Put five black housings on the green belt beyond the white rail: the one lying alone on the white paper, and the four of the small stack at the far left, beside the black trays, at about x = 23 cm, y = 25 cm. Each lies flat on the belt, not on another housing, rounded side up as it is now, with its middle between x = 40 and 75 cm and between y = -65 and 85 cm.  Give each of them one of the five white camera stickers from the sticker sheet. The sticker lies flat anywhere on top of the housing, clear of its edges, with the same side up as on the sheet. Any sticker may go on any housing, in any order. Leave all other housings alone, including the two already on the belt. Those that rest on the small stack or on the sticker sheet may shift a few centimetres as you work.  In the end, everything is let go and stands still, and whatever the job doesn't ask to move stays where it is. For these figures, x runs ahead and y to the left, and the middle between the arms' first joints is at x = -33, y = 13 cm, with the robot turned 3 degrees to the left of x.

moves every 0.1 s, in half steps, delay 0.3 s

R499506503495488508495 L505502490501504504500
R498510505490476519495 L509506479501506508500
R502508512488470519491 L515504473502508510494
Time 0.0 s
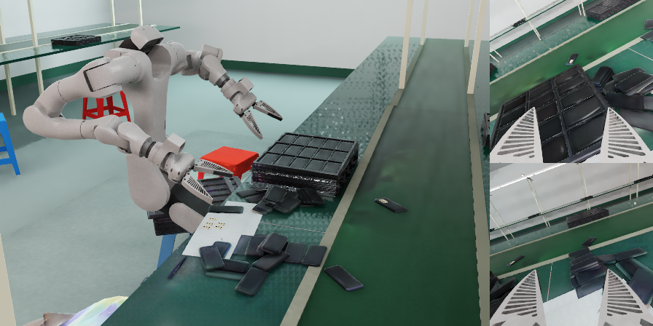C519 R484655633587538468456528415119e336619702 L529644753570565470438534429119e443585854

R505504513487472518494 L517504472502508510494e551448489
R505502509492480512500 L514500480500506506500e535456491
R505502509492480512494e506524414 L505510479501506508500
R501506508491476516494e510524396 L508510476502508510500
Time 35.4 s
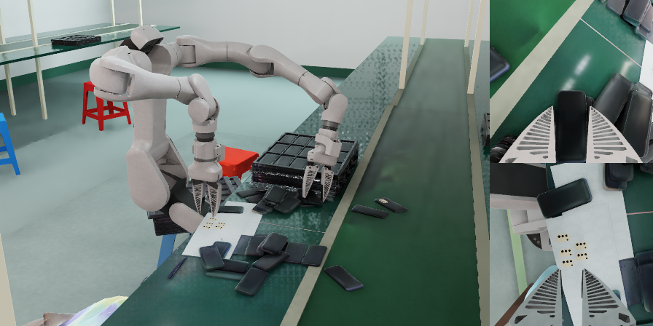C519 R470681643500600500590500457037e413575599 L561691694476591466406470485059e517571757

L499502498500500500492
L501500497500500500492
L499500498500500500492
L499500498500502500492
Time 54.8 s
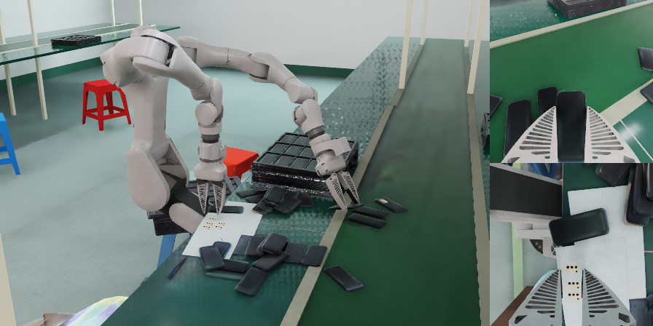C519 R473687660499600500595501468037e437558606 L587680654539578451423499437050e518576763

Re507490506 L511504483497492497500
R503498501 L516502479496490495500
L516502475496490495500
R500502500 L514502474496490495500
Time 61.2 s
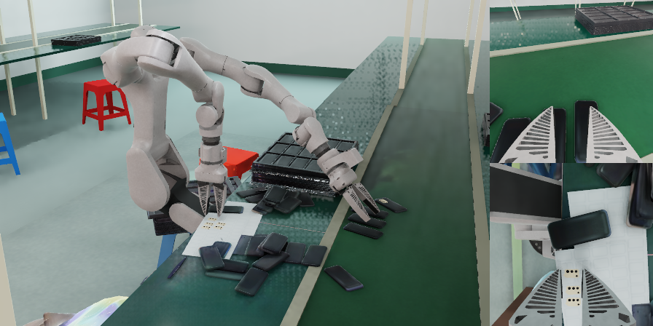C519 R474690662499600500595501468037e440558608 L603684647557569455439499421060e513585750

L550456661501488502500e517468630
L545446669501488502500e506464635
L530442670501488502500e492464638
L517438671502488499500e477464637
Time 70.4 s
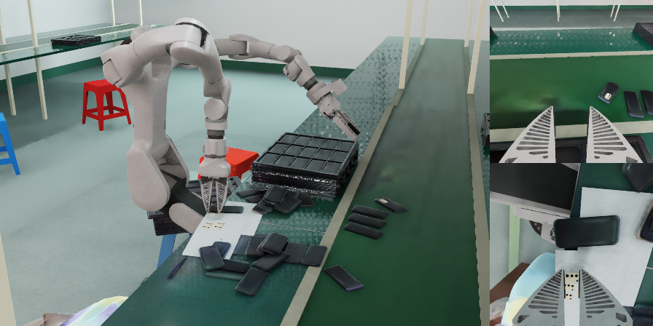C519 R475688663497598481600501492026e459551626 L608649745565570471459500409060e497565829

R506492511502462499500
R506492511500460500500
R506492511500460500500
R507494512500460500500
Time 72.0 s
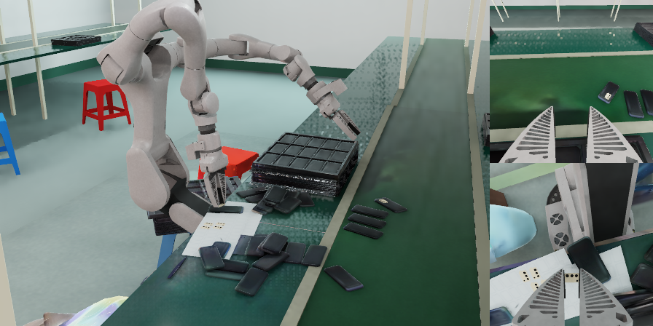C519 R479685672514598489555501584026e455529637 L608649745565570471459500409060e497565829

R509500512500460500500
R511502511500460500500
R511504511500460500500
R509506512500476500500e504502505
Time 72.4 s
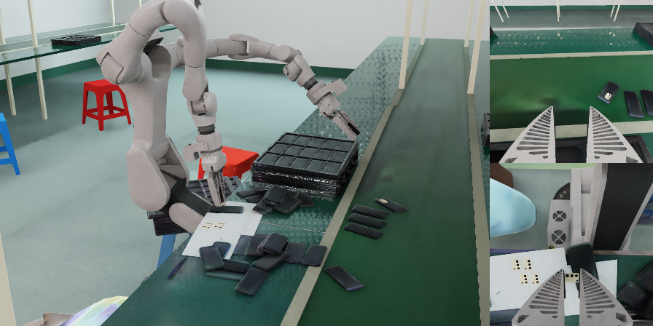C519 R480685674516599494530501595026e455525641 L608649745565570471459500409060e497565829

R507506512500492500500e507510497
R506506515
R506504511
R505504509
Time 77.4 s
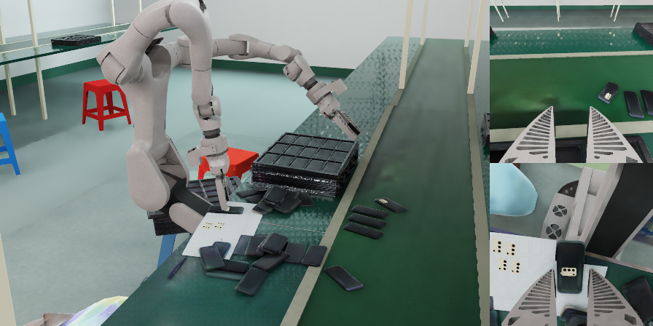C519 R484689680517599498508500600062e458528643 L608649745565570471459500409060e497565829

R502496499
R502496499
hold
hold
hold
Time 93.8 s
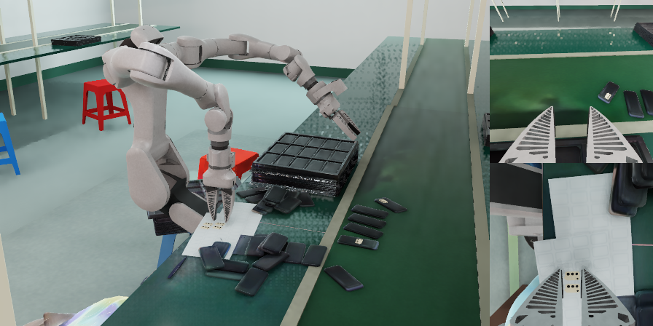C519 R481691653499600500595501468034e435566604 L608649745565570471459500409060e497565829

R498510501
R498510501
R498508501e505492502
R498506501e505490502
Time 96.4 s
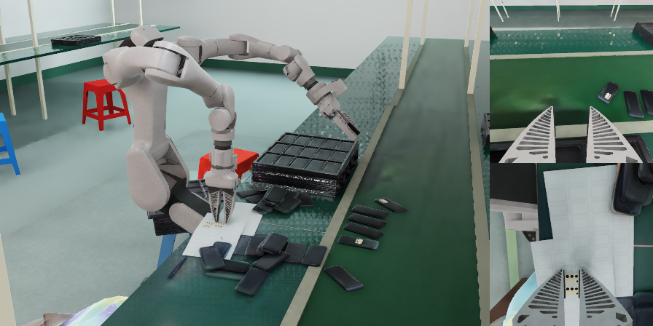C519 R481693653496600491595501468026e445565610 L608649745565570471459500409060e497565829

R503482501492498501500
R498478501e513450523
R500482500e506452517
R511486502
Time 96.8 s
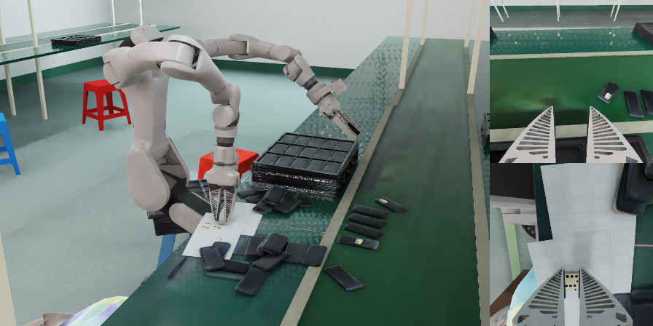C519 R481691653494598483595500468026e454562617 L608649745565570471459500409060e497565829

R501494504
R497498503
hold
hold
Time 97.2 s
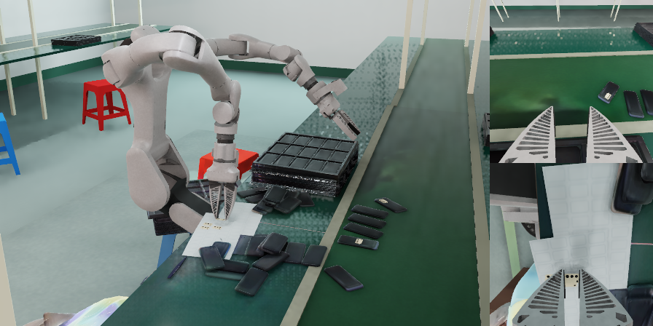C519 R481689653494598481595500469026e455557619 L608649745565570471459500409060e497565829

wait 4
R528492507505508496500
R556486513510514492500
R573482513510516488500
R575480512510516488500e496486500
R573482513510516488500e496486501
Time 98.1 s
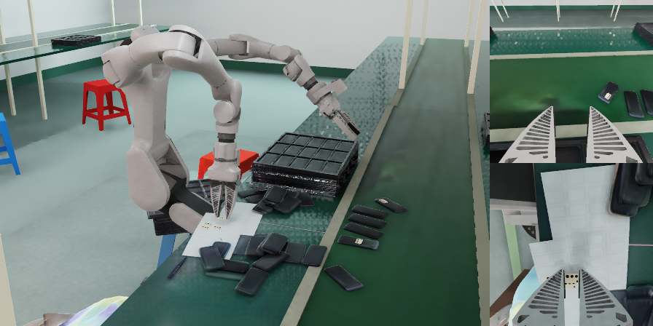C519 R484688654494599484594500466026e455556619 L608649745565570471459500409060e497565829

R574482510510516488500
R572484509510516488500
R573486513510516488500
R571490514510516488500
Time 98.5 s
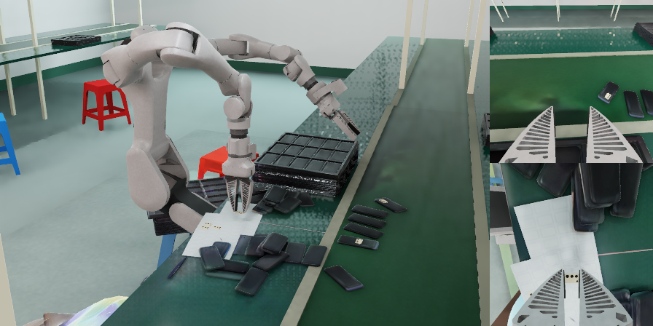C519 R498684658501600492590495456026e454555618 L608649745565570471459500409060e497565829

R571494512510516488500
R571496512510518488500
R571496512511518489500
R571498512511516489500
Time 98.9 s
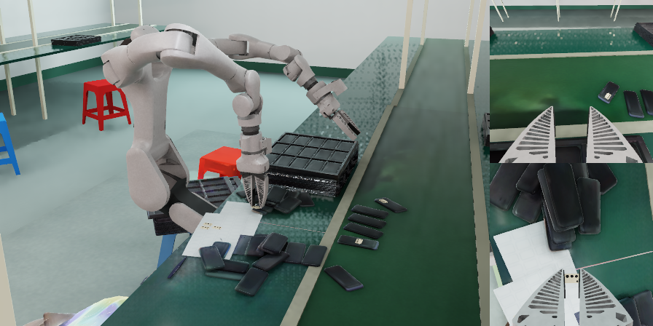C519 R512681661510600499584491446026e454556618 L608649745565570471459500409060e497565829

R571500512511516489500e508538499
R571502512510516488500e508542499
R564510506509516490500
R566508511511516489500
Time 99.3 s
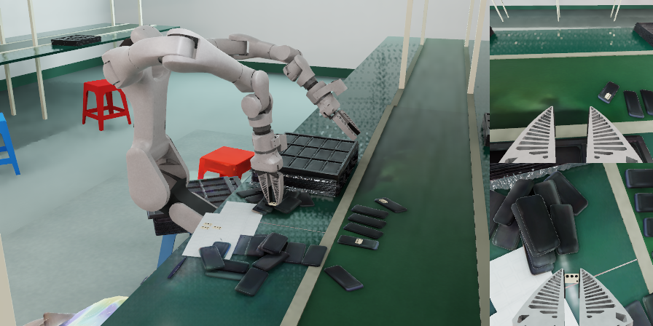C519 R527679664518598505576489436026e455560618 L608649745565570471459500409060e497565829

R570506514511516489500
R569508513511516489500
R569508513511516489500
R569508513511516489500
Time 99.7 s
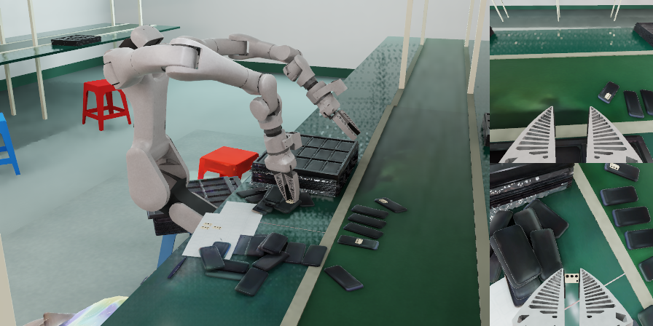C519 R541679667527596510568489427026e457566619 L608649745565570471459500409060e497565829

R569506513509516490500e514546514
R569508513509516490500e515550516
R560520507509516490500
R564520510511516489500
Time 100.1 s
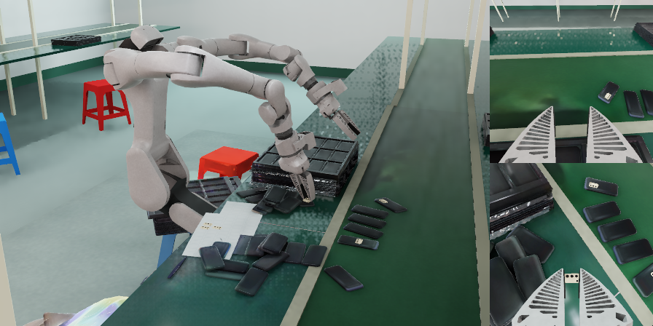C519 R556678670536592514558490419026e460572621 L608649745565570471459500409060e497565829

R567516513511516489500
R567516513511518489500
R568518515511516489500
R567522513509516490500
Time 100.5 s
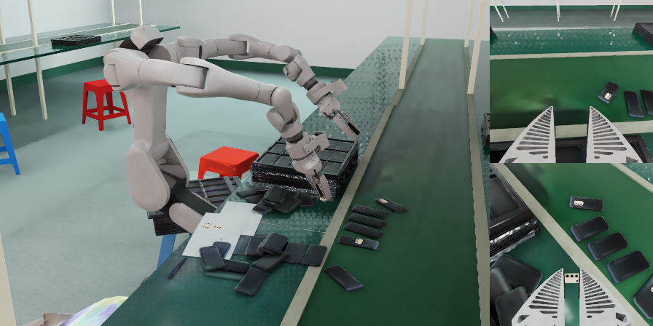C519 R570679673545588516548491413026e463580625 L608649745565570471459500409060e497565829

R565522514509516490500
R563522515511516489500
R556522513509514490500e510552539
R538520509507510495500e508542531
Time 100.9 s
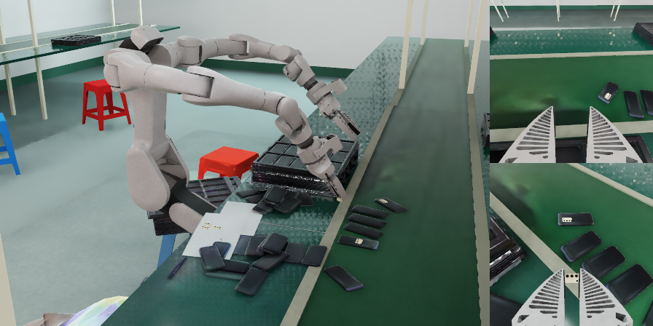C519 R585681676554582517538495407026e466587630 L608649745565570471459500409060e497565829

R527524503503508497500
R529516502503506497500
R527512505502506495500
R520510503502504495500
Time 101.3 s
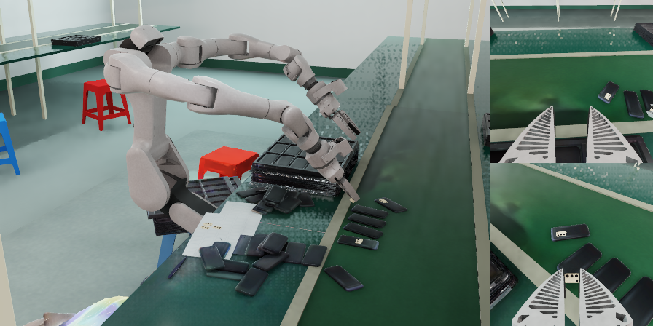C519 R595683678560578517529499404026e468594637 L608649745565570471459500409060e497565829

R515512501
R514510497
R511508500
R506508498
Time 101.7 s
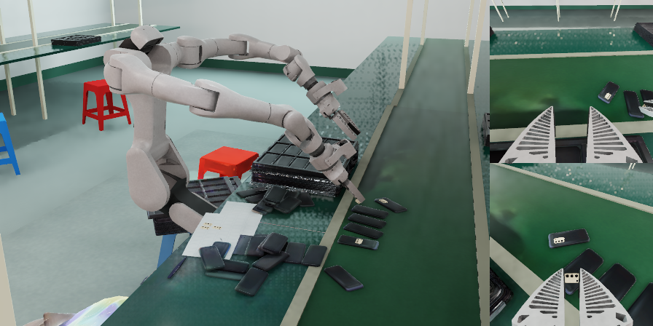C519 R600684679563576517526501403026e469597641 L608649745565570471459500409060e497565829

R506510498
R506512498
R506514498
R503514497
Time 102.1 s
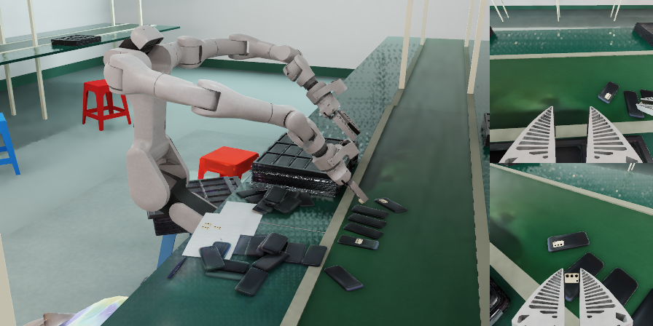C519 R603684680564575518525501403026e471598645 L608649745565570471459500409060e497565829

R500512496
R496512495
R495512493
R495512493
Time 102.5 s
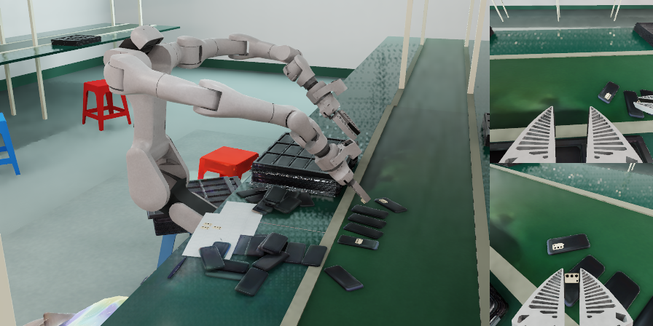C519 R605684681564575518525501403026e472599648 L608649745565570471459500409060e497565829

R495510493
R497506497
R499504496
R499504498
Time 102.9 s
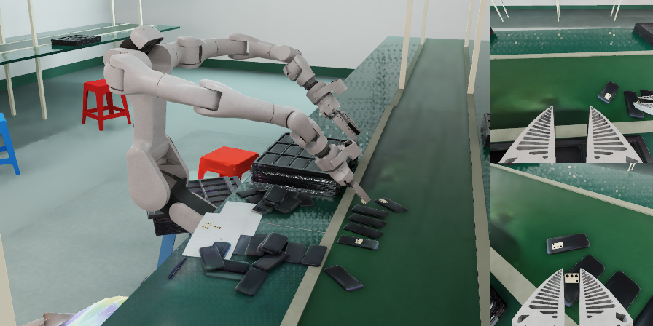C519 R605685680564575517526501403026e472599649 L608649745565570471459500409060e497565829

hold
hold
hold
hold
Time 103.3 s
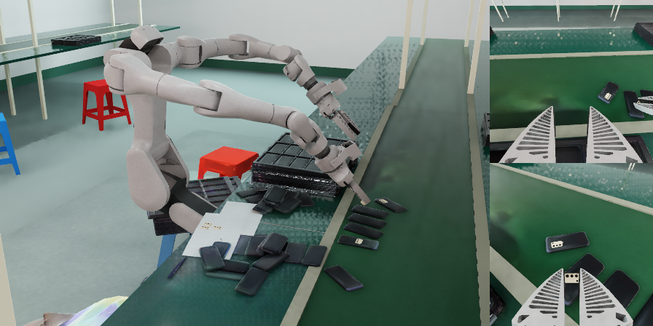C519 R604686680563575517526500403026e472600649 L608649745565570471459500409060e497565829

R497508499
R495516498
R497516499
R498512501
R501508502
R502506499
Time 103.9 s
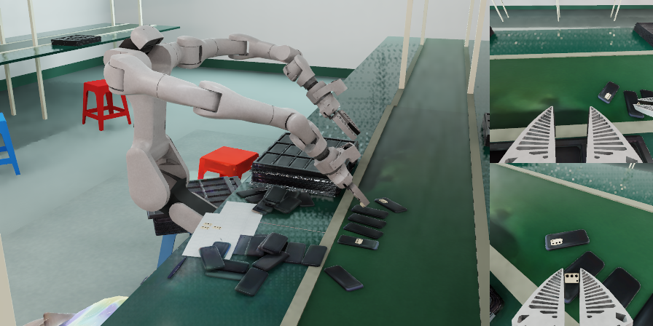C519 R604688680563576517526500403026e471600649 L608649745565570471459500409060e497565829

R503502501500502500514
R503498501500502500509
hold
hold
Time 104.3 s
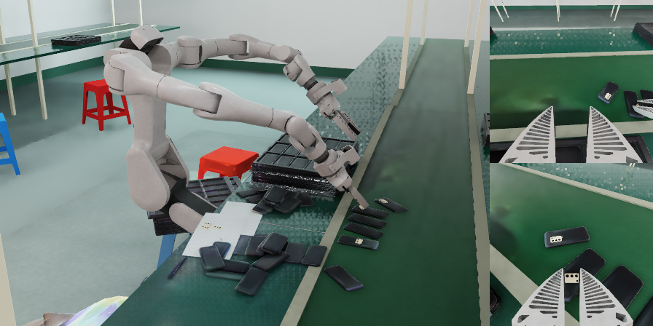C519 R603690680563576517526500403030e471601649 L608649745565570471459500409060e497565829

hold
hold
R503494501
R503492501
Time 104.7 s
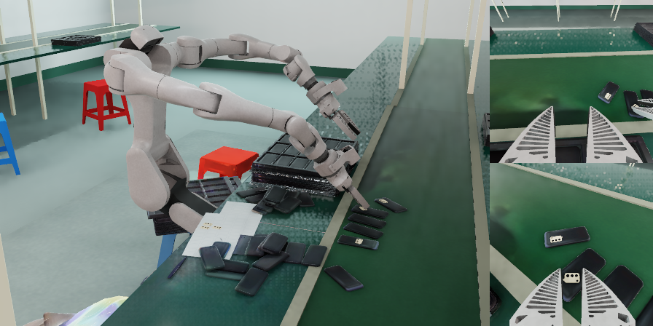C519 R603690680563576516525500403035e471601650 L608649745565570471459500409060e497565829

R503496501500500500495
R505500502500500500495
R505504502500500500494
R501508504500498500494
R499512503500498500494
R500510500500498500494
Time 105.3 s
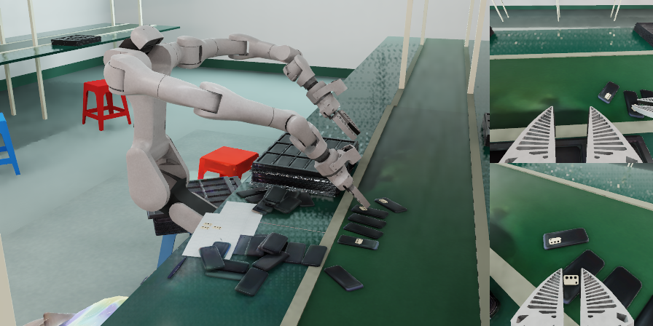C519 R604689679563576516524500403029e472601651 L608649745565570471459500409060e497565829

R500508500498498501494
R500508500497498499494
R498506501498498501494
R497506499498500501494
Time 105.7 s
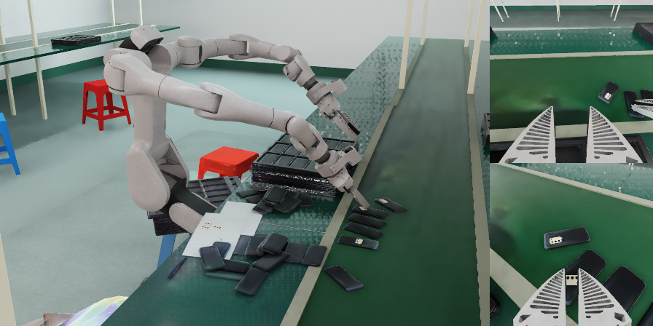C519 R605690680563576517525501403018e472602652 L608649745565570471459500409060e497565829

R497496499498500501506
R497488499500498500509
R487470494500500500520
R476458492499500498516
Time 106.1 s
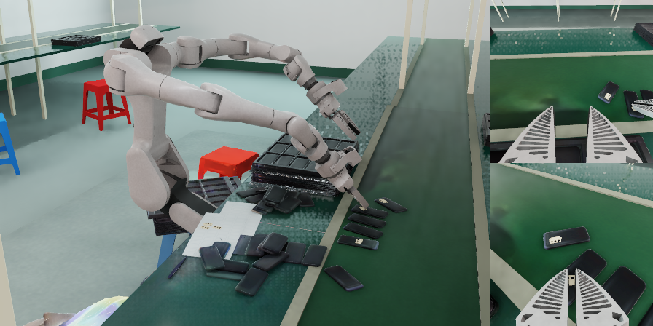C519 R604691680563576516525500403012e472602652 L608649745565570471459500409060e497565829

R484468491499500498509
R496484491
R502492499
R503494501
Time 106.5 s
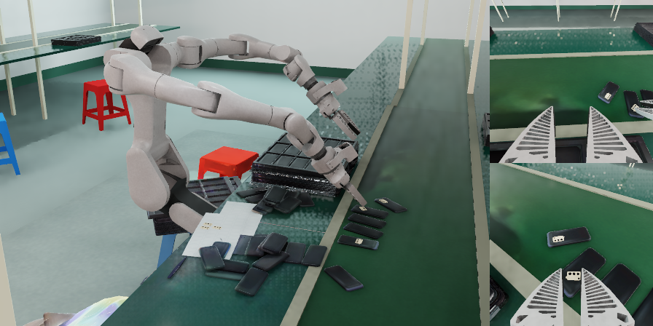C519 R601687679563576516525499403033e470599645 L608649745565570471459500409060e497565829

R503494501
R503494501
R503496501
hold
hold
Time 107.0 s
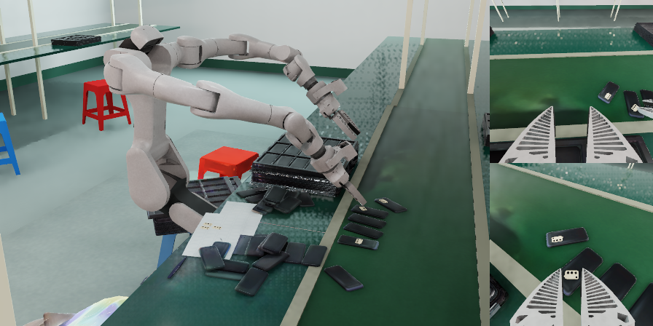C519 R601686679563576516525500403033e470598643 L608649745565570471459500409060e497565829

hold
R472494493497494503500
R445490489494488507500
R430490479493486509500
R429490476491486510500
R429490476491486510500
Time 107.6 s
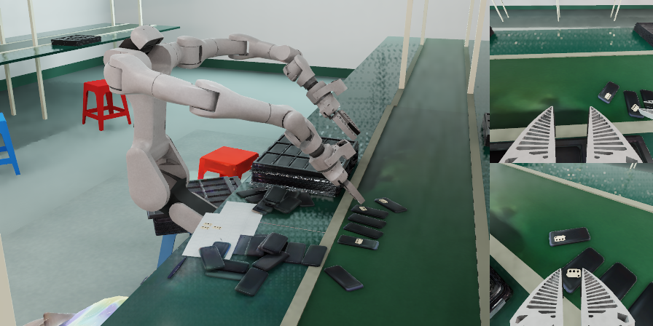C519 R596684679561577518529499404033e468596638 L608649745565570471459500409060e497565829

R431488477490484508500
R430490477490484508500
R430492477490484508500e473484461
R430494477490484508500e471488464
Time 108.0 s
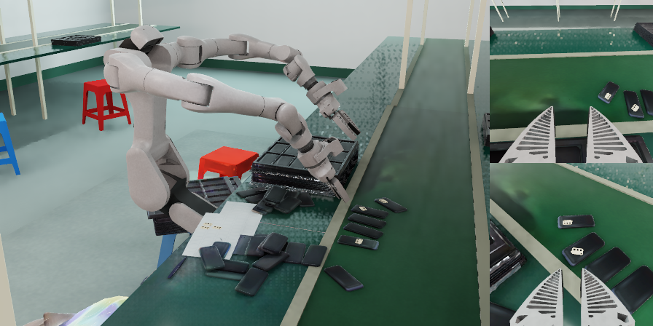C519 R583683677555582519538497407033e464590629 L608649745565570471459500409060e497565829

R426498481491486510500
R426498481491484510500
R428496478490484508500
R430496477490484508500
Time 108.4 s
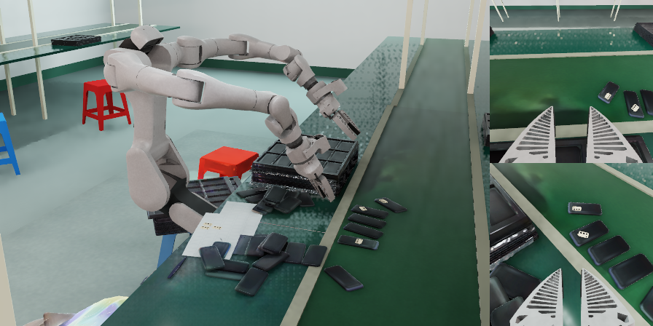C519 R567681673547586520549494413033e458585621 L608649745565570471459500409060e497565829

R430498479490484508500
R430498479490484508500e472492476
R428500478491486510500e472496476
R425504481493486509500
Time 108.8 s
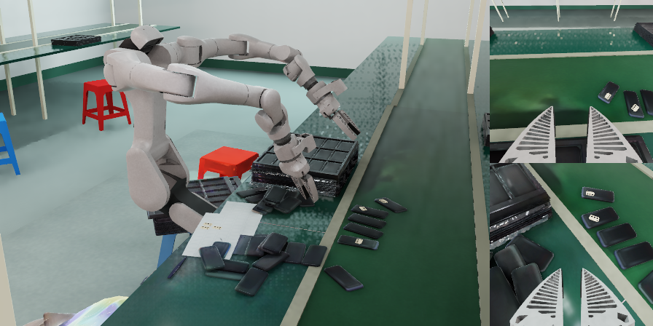C519 R555680671540589520558492419033e454581616 L608649745565570471459500409060e497565829

R425504481491484510500
R428502478491484510500
R430500479490484508500
R428500480490486508500
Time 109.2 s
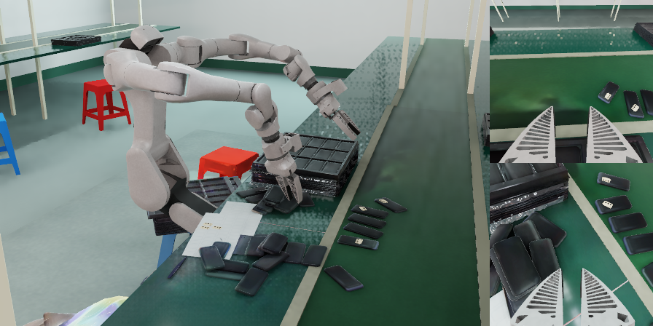C519 R540680668532593519566492426033e449579612 L608649745565570471459500409060e497565829

R428500480490486508500
R428502480490484508500
R428504480493484509500
R429504482493484509500
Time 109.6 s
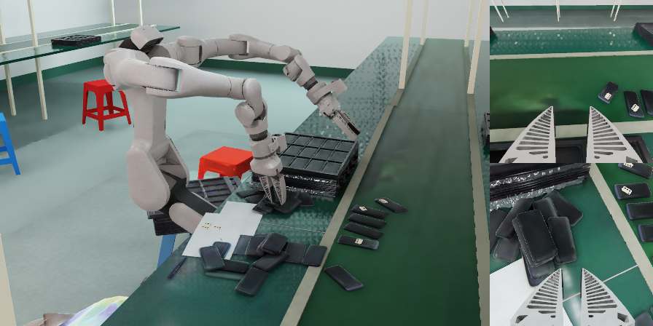C519 R526680665525596516574492434033e444576608 L608649745565570471459500409060e497565829

R431506481490484508500
R429508482490484508500
R429510482490486508500
R431510481492486507500
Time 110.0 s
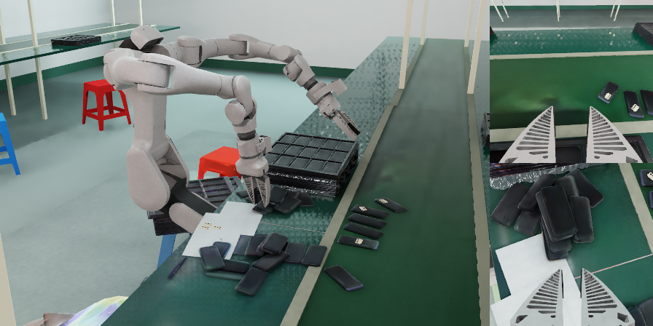C519 R512681662517598513582493443033e439573606 L608649745565570471459500409060e497565829

R431512481493484509500
R430514484491484510500
R432516483490484508500
R432518483492484507500
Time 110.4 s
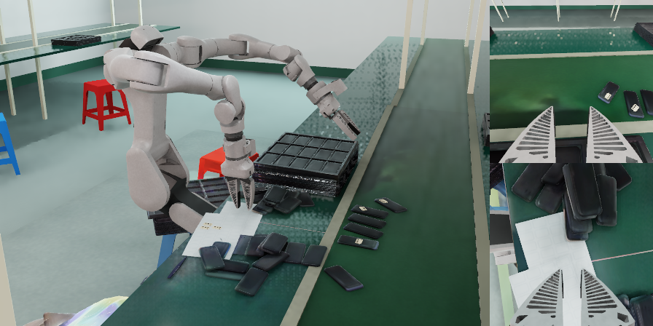C519 R498683659510599509588495452033e434571604 L608649745565570471459500409060e497565829

R439514485492488507500e489478498
R460508490494492507500e498476501
R474504495497492503500
R468508495497492503500
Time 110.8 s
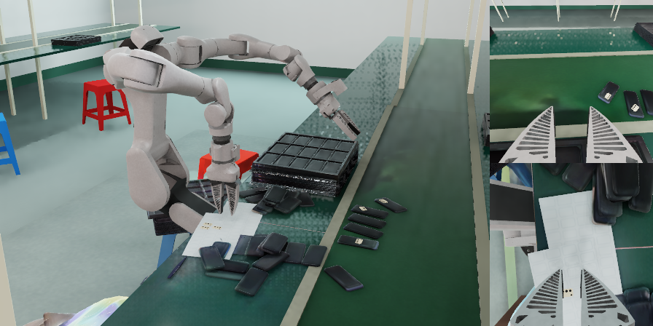C519 R483686656503600504592498462033e431570603 L608649745565570471459500409060e497565829

R470508494497492503500
R478506493496494501500e501480504
R483504494e499480503
R490500497
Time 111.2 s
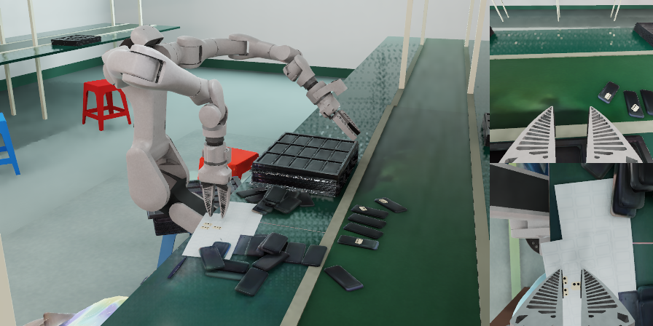C519 R476688654500600501594500467033e430567602 L608649745565570471459500409060e497565829

R489502498
R491504499
R493504498
R490504497e501484502
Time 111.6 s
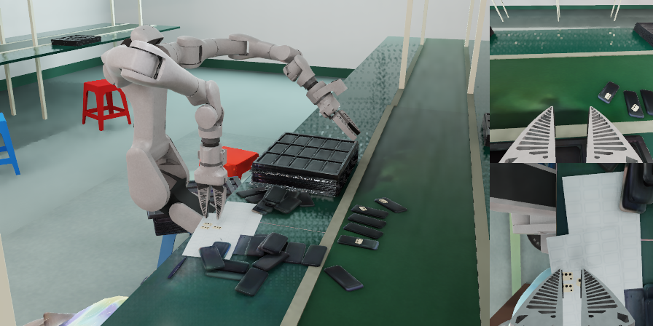C519 R473688653500600500595500468033e429565602 L608649745565570471459500409060e497565829

R490504495e499482503
R495500498
R493502498
R496502500
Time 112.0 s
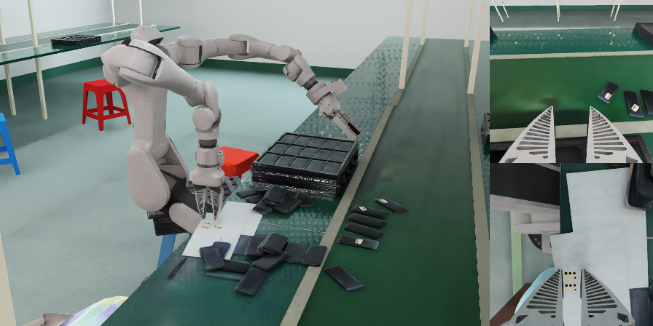C519 R472689653500600500595500468033e428564602 L608649745565570471459500409060e497565829

hold
hold
hold
hold
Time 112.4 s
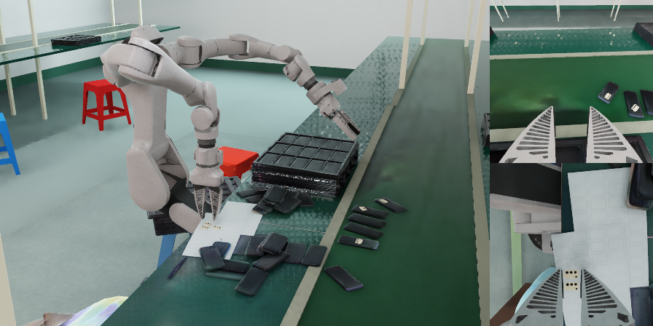C519 R471689653500600500595500468033e428563602 L608649745565570471459500409060e497565829

hold
hold
hold
R500506500500498500500
R499512498
